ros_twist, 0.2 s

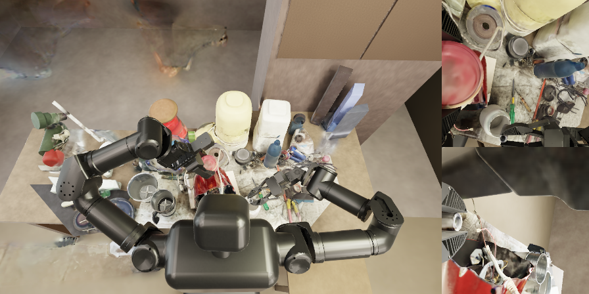R 225 -136 180, -34 82 -46, 92 39 1, 24. L 330 48 328, 21 -48 -85, -92 -39 -1, 77. Camera -88 2 1229, 49 0 -87, -1 -100 0

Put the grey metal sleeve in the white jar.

right_twist: {linear: {x: 0.000, y: 0.000, z: -0.058}, angular: {x: 0.00, y: 0.00, z: 0.00}}
right_gripper: {position: 0.010}
left_twist: {linear: {x: 0.000, y: 0.000, z: 0.000}, angular: {x: 0.00, y: 0.00, z: 0.00}}
left_gripper: {position: 0.060}
